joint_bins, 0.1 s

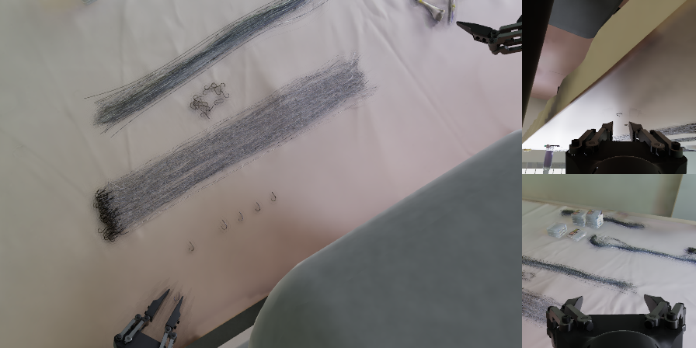R joints 84 -74 -85 117 3 -30 -79, 299 -454 226, 76 29 -58, 37 -93 1, 89. L joints 94 -24 12 -102 163 27 -1, 176 147 19, 47 -74 -48, 84 54 0, 25. Camera 116 17 1091, 15 -9 -98, -52 -85 0

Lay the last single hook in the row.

128 128 128 128 128 128 128 255 131 134 127 113 124 106 136 74
